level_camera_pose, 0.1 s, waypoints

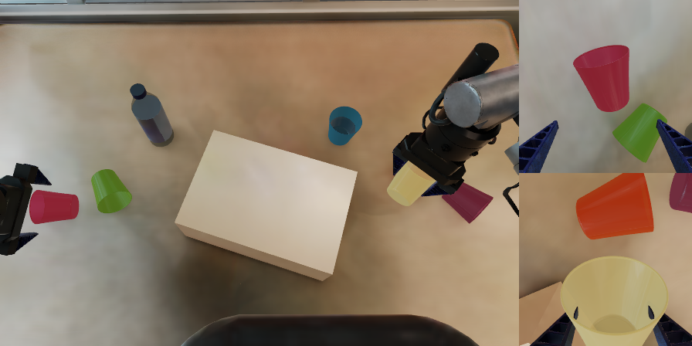R 319 721 274, -3 100 -4, 74 -1 -67, 69. L -456 730 218, -4 96 29, 21 -28 94, 103. Camera 850, 0 93 38, 100 0 0
R580680318497600496574499433069 L386683304496596529521472594103

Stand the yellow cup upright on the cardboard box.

R580680318498600497574500433028 L383683306499597525512475596103
